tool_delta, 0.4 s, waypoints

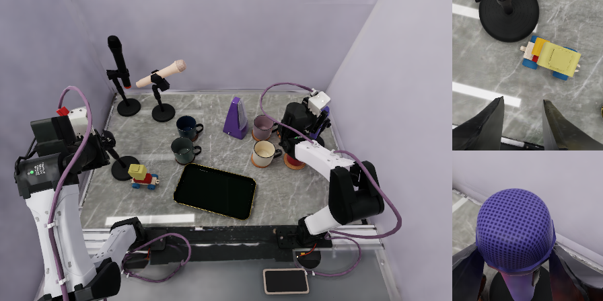R 366 614 528, 84 1 55, 55 -4 -84, 48. L -357 558 308, -18 72 67, 96 -1 27, 30. Camera 858, 2 86 51, 100 -2 0

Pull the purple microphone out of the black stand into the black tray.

R500500501499500499518 L500500500500500500501
